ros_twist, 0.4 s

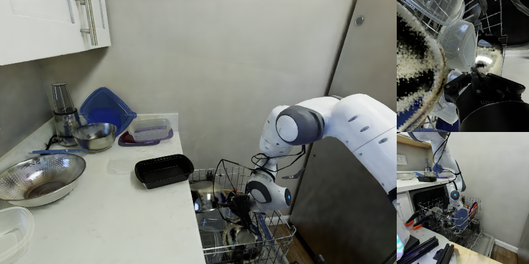R 618 144 -261, 63 46 -62, 58 24 78, 3. Camera -110 522 516, 87 -26 -42, -27 -96 4

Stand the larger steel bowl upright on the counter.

twist: {linear: {x: 0.022, y: 0.008, z: 0.111}, angular: {x: 0.00, y: 0.00, z: -0.01}}
gripper: {position: 0.000}
